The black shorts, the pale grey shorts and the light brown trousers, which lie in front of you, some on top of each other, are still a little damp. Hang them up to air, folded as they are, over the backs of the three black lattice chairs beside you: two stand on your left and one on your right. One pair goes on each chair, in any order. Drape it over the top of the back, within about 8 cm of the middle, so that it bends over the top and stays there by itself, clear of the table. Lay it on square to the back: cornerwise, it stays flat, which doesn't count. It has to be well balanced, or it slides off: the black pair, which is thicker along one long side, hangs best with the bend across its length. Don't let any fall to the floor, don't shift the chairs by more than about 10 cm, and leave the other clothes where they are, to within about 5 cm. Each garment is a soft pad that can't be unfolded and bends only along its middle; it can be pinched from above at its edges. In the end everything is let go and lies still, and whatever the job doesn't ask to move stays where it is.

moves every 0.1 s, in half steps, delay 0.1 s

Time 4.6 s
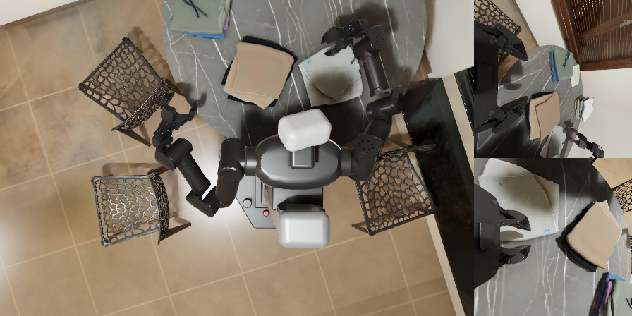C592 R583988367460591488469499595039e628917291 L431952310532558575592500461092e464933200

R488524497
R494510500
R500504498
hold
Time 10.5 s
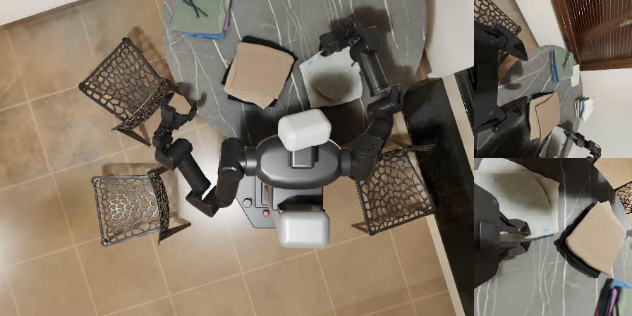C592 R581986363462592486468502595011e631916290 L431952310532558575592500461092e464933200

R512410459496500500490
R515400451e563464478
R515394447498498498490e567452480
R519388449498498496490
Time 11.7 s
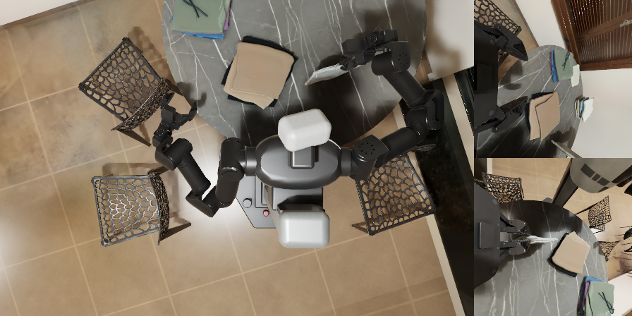C592 R594927334461590481483513598009e660890277 L431952310532558575592500461092e464933200

R556434463496534498491
R570450460496538498491e547432425
R575462453494542500491e546424405
R591472448494548498491
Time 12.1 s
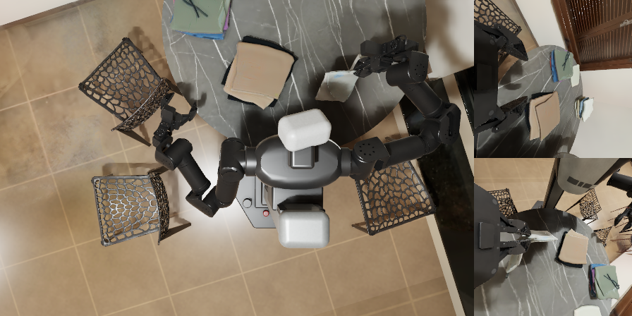C592 R607917325457589488511518598009e668876262 L431952310532558575592500461092e464933200

R595482442494550500491
R598490434494552500491
R602490430494552498491
R600494424494550500491
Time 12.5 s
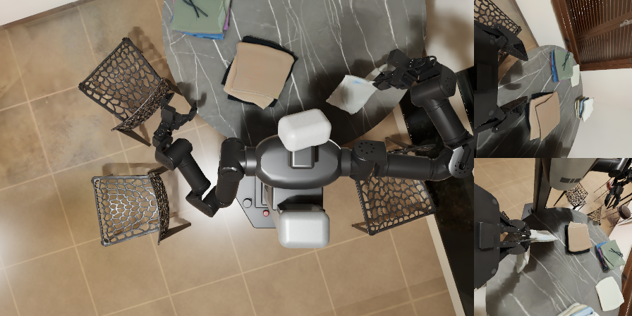C592 R626915313454589501545522586009e670857235 L431952310532558575592500461092e464933200

R593496420494548502491
R587498413494548504491
R581498411496546506491e439464384
R574500407496546506491e433474390
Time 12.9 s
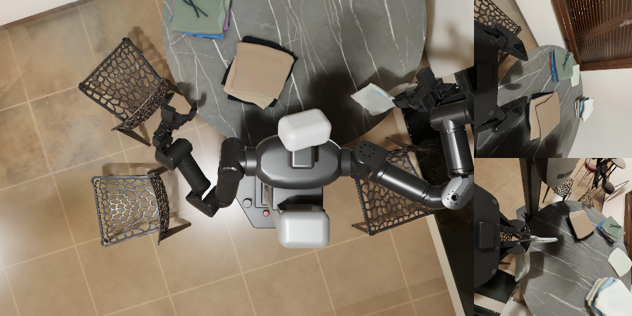C592 R644915296454588513570527566010e661845209 L431952310532558575592500461092e464933200

R572502405496546506491
R564502404498546506491
R560504398498548508491
R554506397498550508491
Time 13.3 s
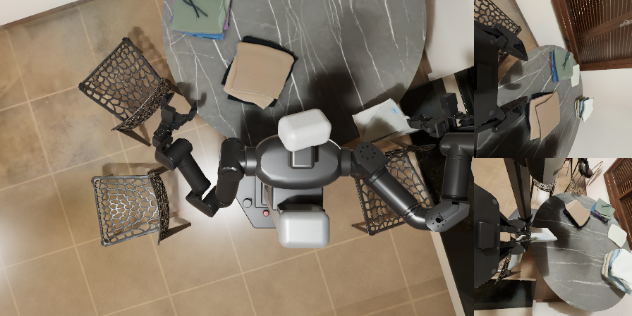C592 R658916275457587525587531539010e647843190 L431952310532558575592500461092e464933200

R552508395500550508491
R544508395500552508491
R540510395500554508491
R534512404503550510491
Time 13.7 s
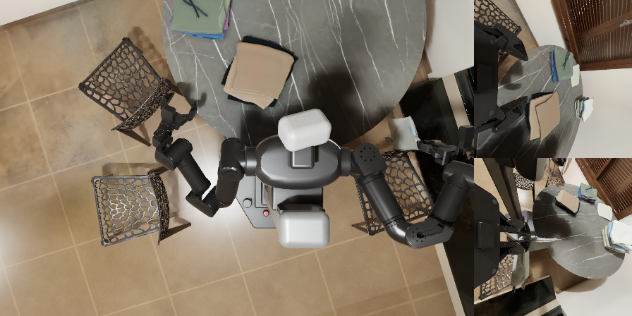C592 R668919253465586538593536504010e631844178 L431952310532558575592500461092e464933200

R531512410502548508491
R523510422502542508491
R520508435504536506491e458532475
R515508451504528506491e469532480
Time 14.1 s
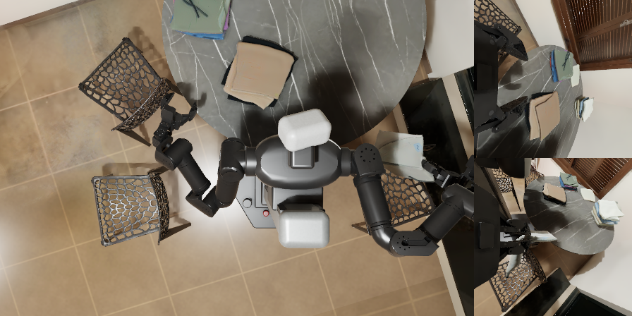C592 R673921236474584548588540477010e620847172 L431952310532558575592500461092e464933200

R512506461504524504491
R506502474502516502491
R505500484502512502491
R502500496502506502491
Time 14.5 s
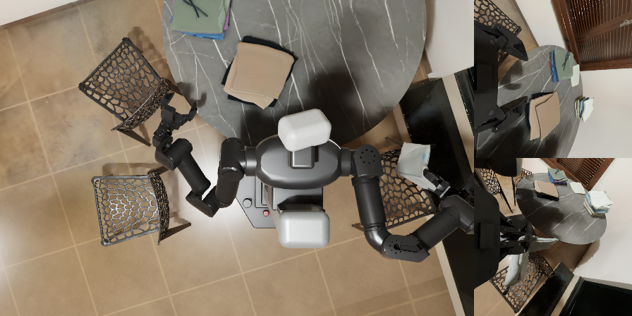C592 R675922230479583551584542466010e616850169 L431952310532558575592500461092e464933200

hold
R498498504
R498498504
R498498504
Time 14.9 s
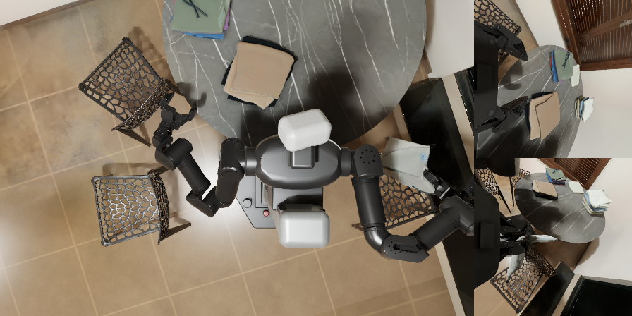C592 R675922230480583551584542465010e616850169 L431952310532558575592500461092e464933200

hold
hold
hold
hold
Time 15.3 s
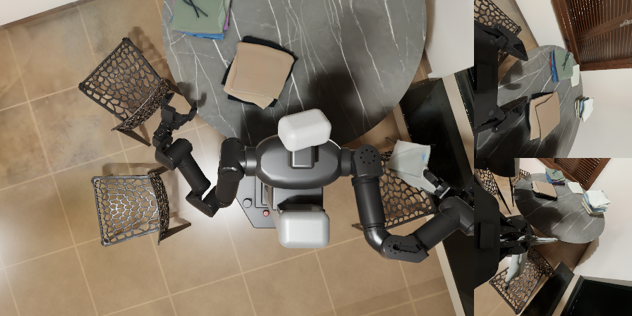C592 R675922230480583552584542465009e616850169 L431952310532558575592500461092e464933200

hold
hold
hold
hold
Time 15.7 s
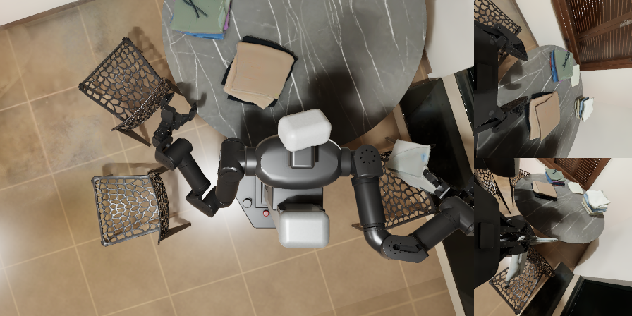C592 R675922230480583552583543465009e616850169 L431952310532558575592500461092e464933200

hold
hold
hold
hold
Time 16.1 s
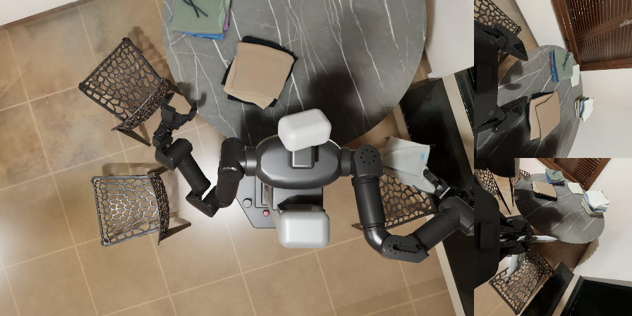C592 R675922230480583552583543465009e616850169 L431952310532558575592500461092e464933200

hold
hold
hold
hold
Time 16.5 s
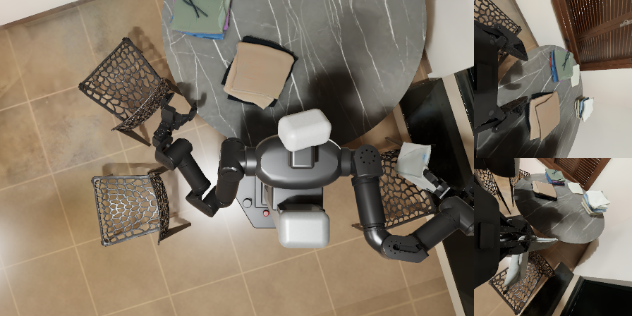C592 R675922230480583552584543465009e616850169 L431952310532558575592500461092e464933200

hold
hold
hold
hold
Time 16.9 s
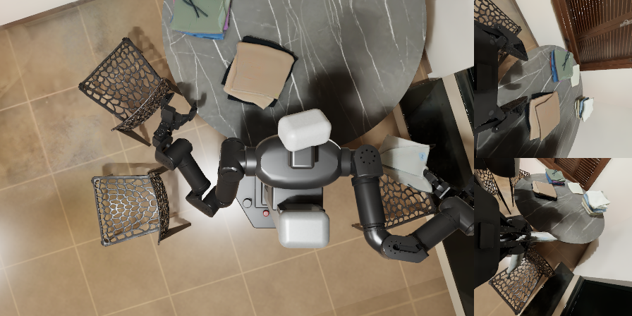C592 R675922230480583552584543465009e616850169 L431952310532558575592500461092e464933200

hold
hold
hold
hold
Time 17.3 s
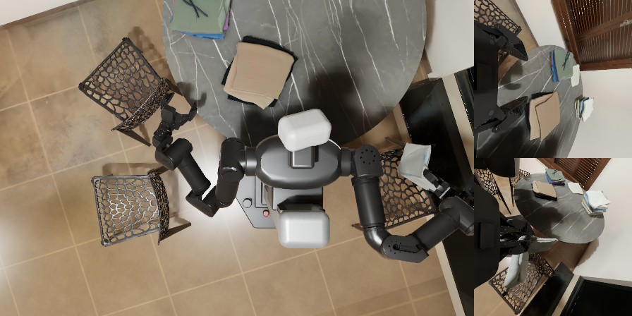C592 R675922230480583552584542465009e616850169 L431952310532558575592500461092e464933200

hold
hold
hold
hold
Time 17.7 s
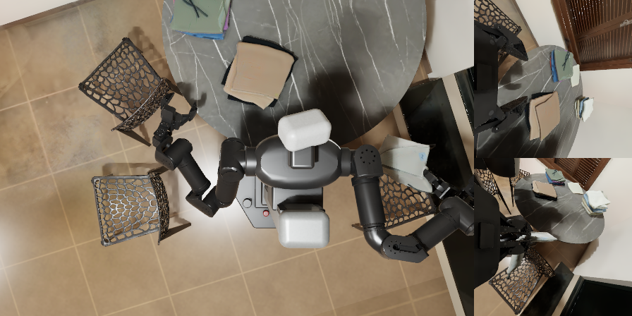C592 R675922230480583552584542465009e616850169 L431952310532558575592500461092e464933200

hold
hold
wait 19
R500506500 L508500502502504504491
R498512500 L514500501502510506491
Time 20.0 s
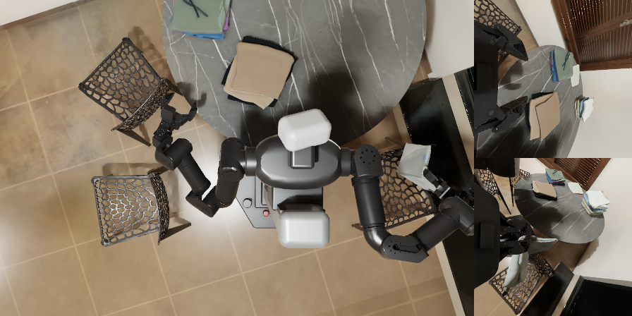C592 R675922230480583552584542465009e616851169 L432952310532558575592500460092e464932199

R498528502 L534500502505522514469e486478473
R496540504 L548500503509532519473e480468465
R496556506 L564502502510542525463
R499568510500498500491 L570504502512546527475
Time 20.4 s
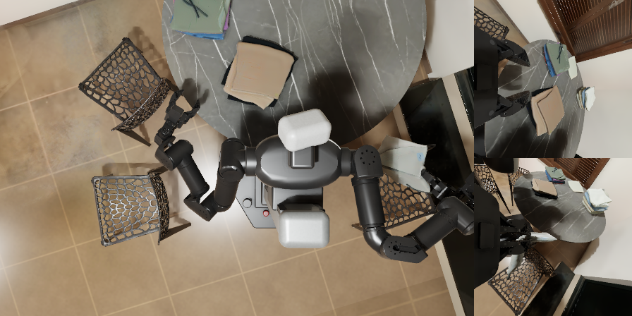C592 R675930230480583552583542465009e617855168 L440951312540558571580516442058e461928195

R505574516496496498491 L576504503512550529481
R511574519492496496491 L574506503512548529491e449462485
R522566527486494495491 L574504505512550529495e439460490
R530560532480492493491 L576508501510550529500
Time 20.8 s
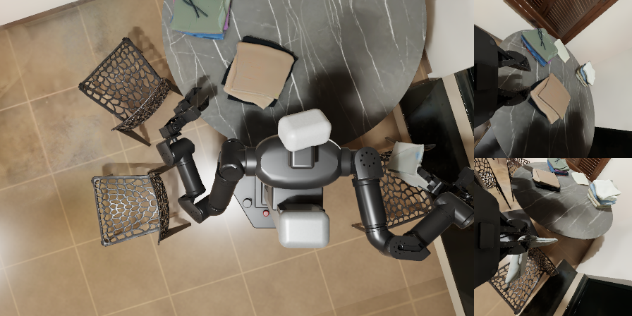C592 R678945233482587546585537463009e624861170 L456951313550561562550538422039e454924193

R543550541473488490491 L574508503512548529500
R549546547467486488491 L576506503514550529500
R543552551463482490491 L576506505514550529500
R533558552464480494491 L575508507514550529500
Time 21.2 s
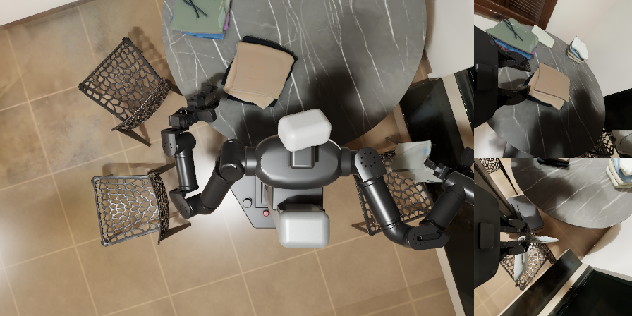C592 R688954241487596523591521464009e642863180 L470952313555567549511552415038e444920198

R547554551465476488492 L577508509514550531500
R553556549465474486492 L577508509516550531500
R545564545467472488492 L579508507516550529500
R541568542467470488492e569496620 L576512505514550529500
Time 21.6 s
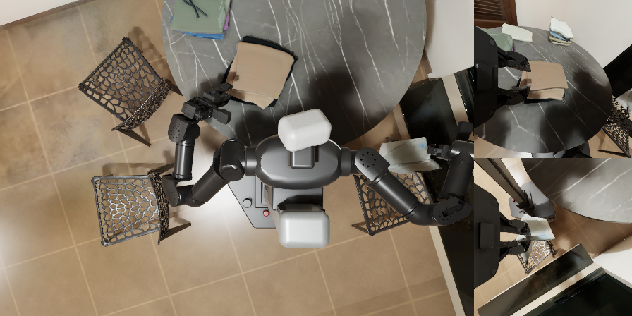C592 R699965251494600498597505478009e661865200 L484955315554575537471558424038e433919209

R536572534469468490492e558496621 L577512507514550529500
R530576528469466492492 L577514507514552529500
R525580520471464492492 L578516505516552529500
R519582523475462491492 L576518505516550531500
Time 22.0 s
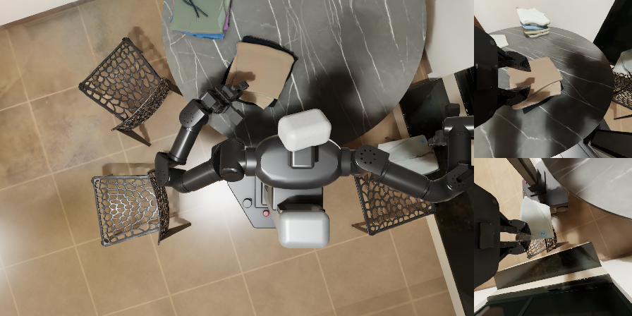C592 R706980258504598479600496501009e671867222 L499958317548583527435555447038e425917228

R515578517480464493492 L576520505514550531500
R511576513482466495492 L574522505514552531500
R508568507484468497491 L575524507514552529500
R504560506486470497491 L579522509514550527500
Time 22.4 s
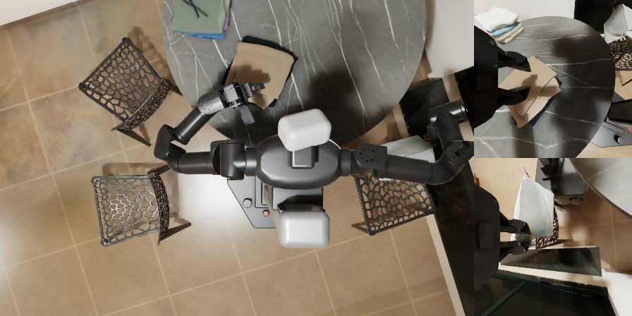C592 R708995263514594469596494526009e673873238 L512963317536591521411540480038e426919251

R504546500490478497492 L581522509514550527500
R502536500494484498492 L581524509514550529500
R502522498496490498492 L577528509514546527500
R502514500496492498492 L573530510514542525500e566494592
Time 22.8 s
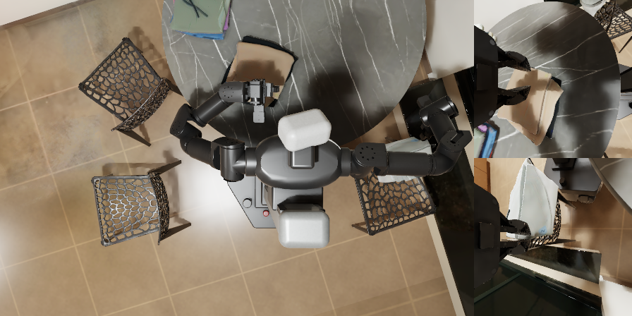C592 R708999263519592467593495537009e673877244 L527969319524595520403521515038e440925270

R502508500 L557542511509532519500e547484573
R502504500 L543552513507526516500
L529556510503516510500
L523554509500508504500
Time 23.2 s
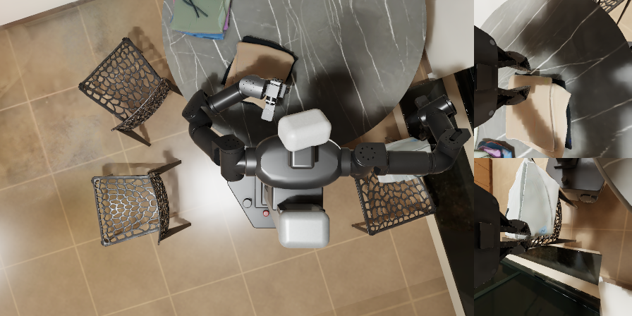C592 R708999263520592466592495539009e673877246 L536978322517596521406509533038e449925281

L510540507
L506526502e500494506
L504512500e496492506
L496504502
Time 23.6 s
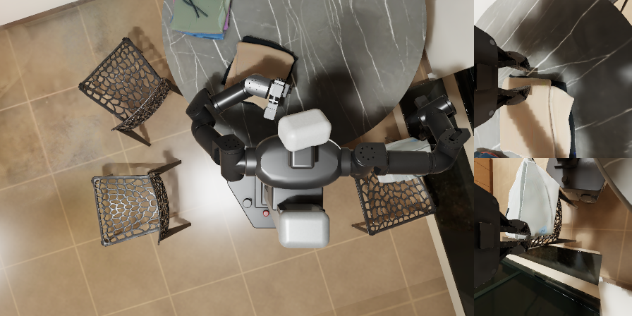C592 R708999263520592466592495539009e673877246 L538984323517596521406509534038e452925282

L496502502
hold
hold
hold
R500500500500500500521
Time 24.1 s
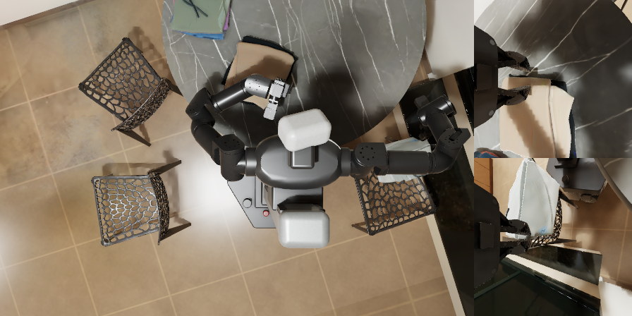C592 R708999263520592466592495540009e673878246 L537984323517596521406509534038e451925282

R500500500500500500521
R498500500500500502519
R498500498500500502508
hold
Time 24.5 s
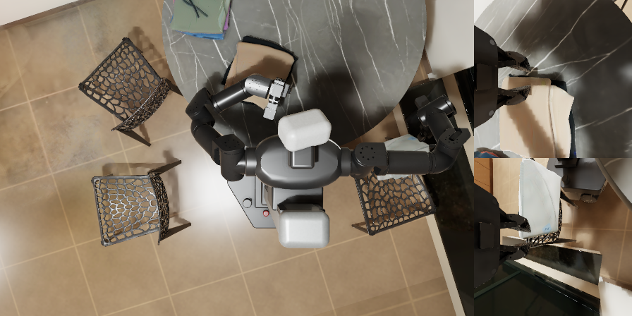C592 R709999263520592466592495540030e673877246 L537984323517596521406509534038e451925282

hold
hold
hold
R496492502
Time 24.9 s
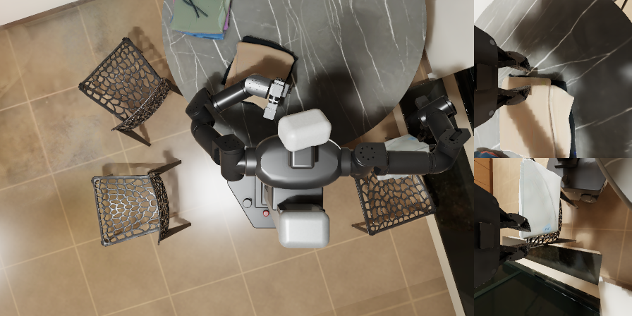C592 R709999263520592466592495540030e673877245 L537984323517596521406509534038e451925282

R496482504
R495460514502500498506
R493442522502500498506
R490424527502500500507
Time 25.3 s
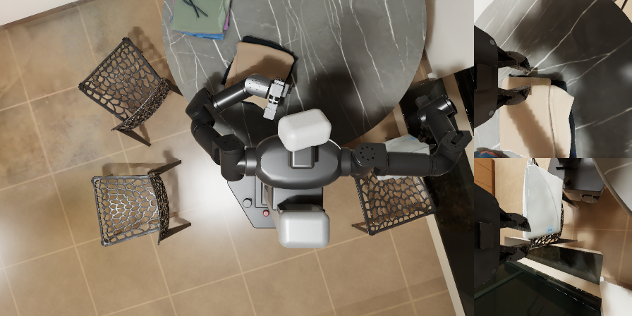C592 R708996263520591465592495539034e673875242 L537984323517596521406509534038e451925282

R490414527
R493420524
R493430520
R497452512
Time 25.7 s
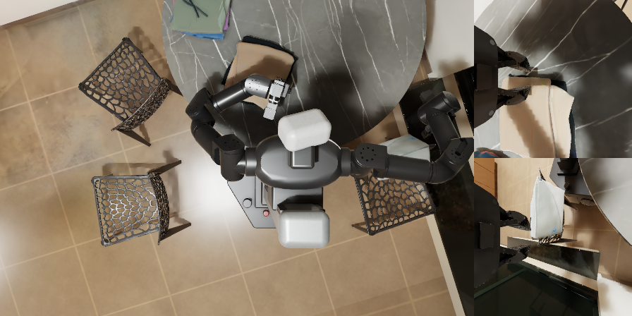C592 R706980267520592466592495539037e673871236 L537984323517596521406509534038e451925282

R498470506
R500486502
R500494502
hold
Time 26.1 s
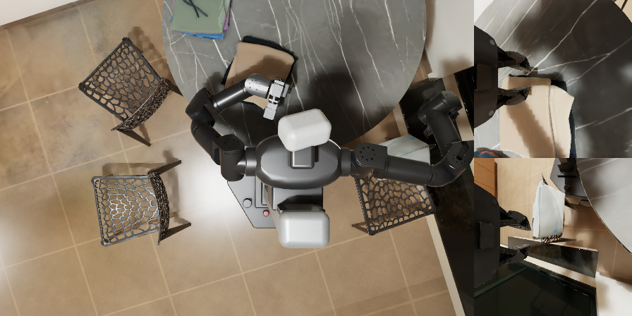C592 R706976268520592466592494539037e673869234 L537984323517596521406509534038e451925282

hold
L502502500
L502506500
L504508500
L506508498
L506510496
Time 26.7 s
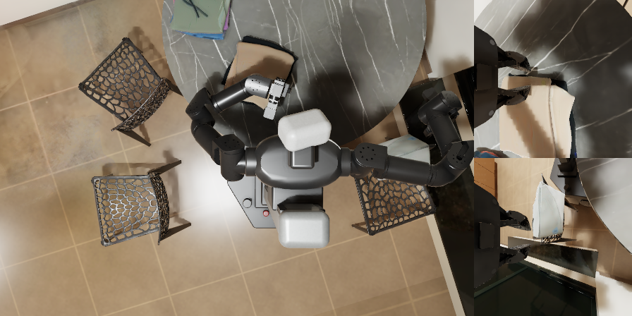C592 R706976268520592466592494539037e673869234 L537985324516596521406508534038e451925282

L504506496
L504508494
L500500500
hold
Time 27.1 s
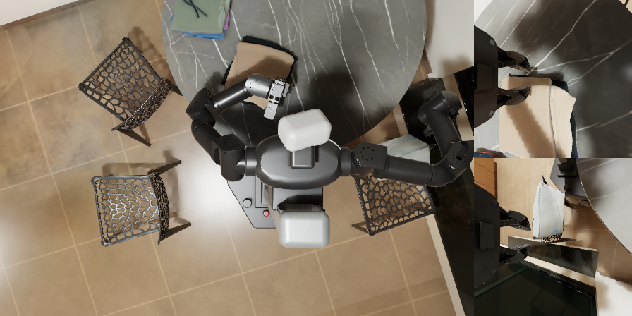C592 R706976268520592466592494539037e673869234 L538985324517596521406509534038e452925282

hold
hold
hold
L500500500502500500462
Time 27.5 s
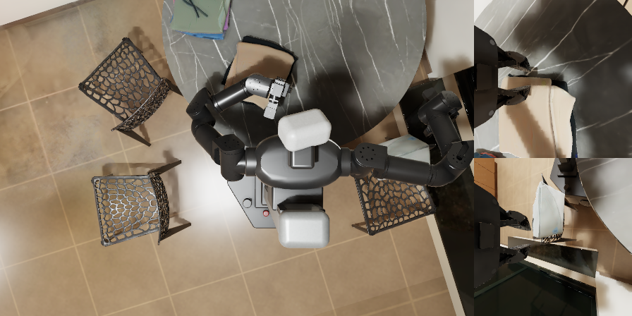C592 R706976268520592466592494539037e673869234 L538985324517596521406509534038e452925282

L500502500502500500462
L502502498500500500472
L500502498500500500491
L500502498500500500491
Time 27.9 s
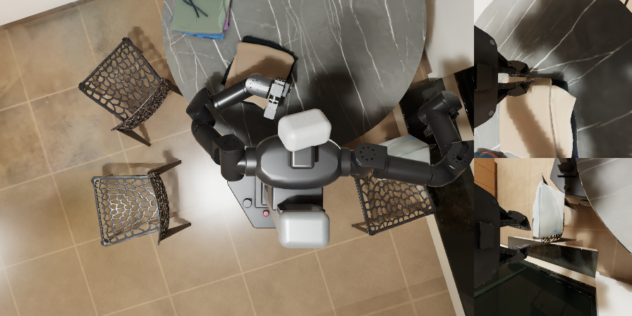C592 R706976268520592466592494539037e673869234 L538985324517596522406509534010e452925282

L500502498500500500491
hold
L500504500
L500504500
L500504500
L500500500
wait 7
L498492500
L496484502
L490468505
L485456509
L473440516502500498491
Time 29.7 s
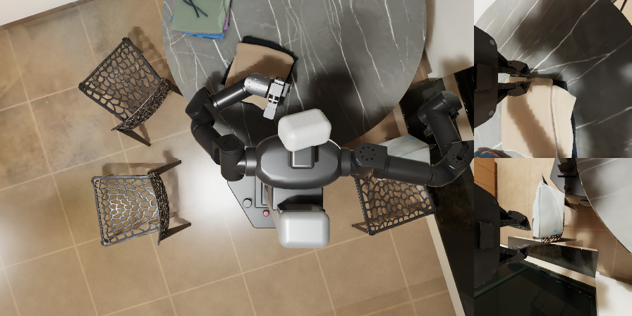C592 R706976268520592466592494539037e673869234 L537981323517596520407509535010e450923284

L465428522e465456520
L456412529e457442525
L450402531502498500491
L444392532
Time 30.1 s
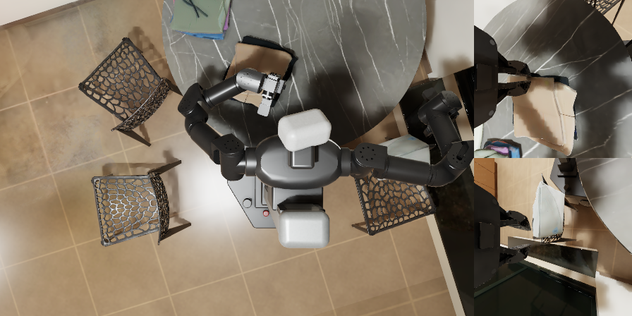C592 R706976268520592466592494539037e673869234 L529965326519596519407511534010e443914287

L442384534
L444378534504498496491e449410515
L446376533506498496491e449404511
L442378534506496500491
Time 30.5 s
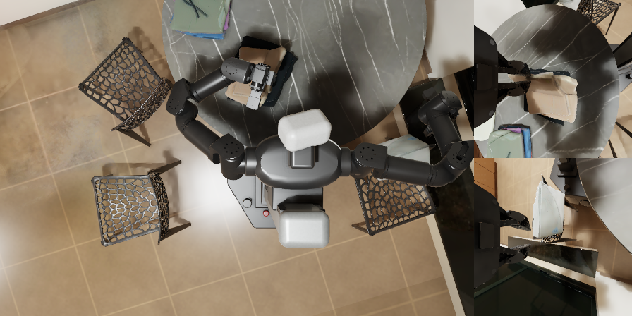C592 R706976268520592466592494539037e673869234 L518943330520596518407514533010e434900289

L444384528504494500491
L440392530504488498491
L436400530506486498491e461424482
L428416528506482500491e458426473
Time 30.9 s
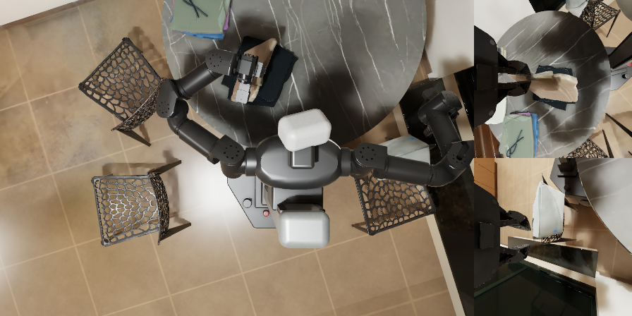C592 R706976268520592466592494539037e673869234 L506923334520596519405514527010e427887287

L420424527504478502491
L409442524502472502491
L403452526504470502491
L389468523504466504491
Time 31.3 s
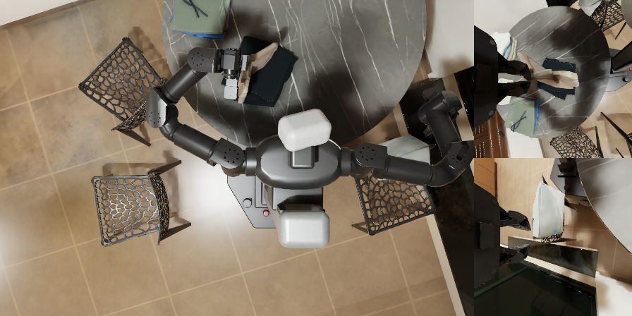C592 R706976268520592466592494539037e673869234 L489912338515596523401513510010e420877279

L381476521502464504491e462466434
L371486516502464504491e464470430
L368490512502464502491
L370494506502464504491
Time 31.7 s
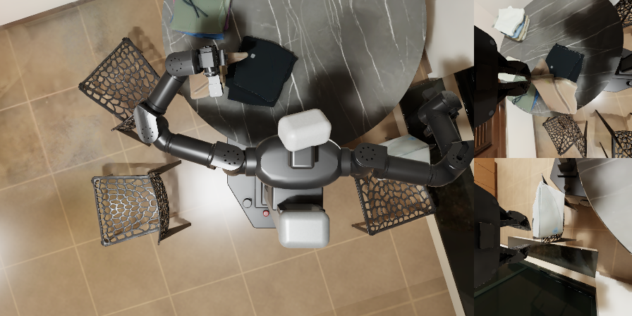C592 R706976268520592466592494539037e673869234 L464911341506596526402510486010e413873267

L370496504502464504491
L372496498502464502491
L369496494500462502491
L369498488500462504491
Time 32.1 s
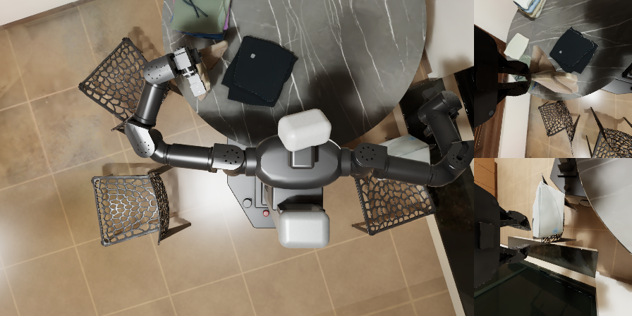C592 R706976268520592466592494539037e673869234 L438911340498597526408508461009e409870255

L369500482500464504491
L370504476498462504491
L372504472498460504491
L376506468498460502491
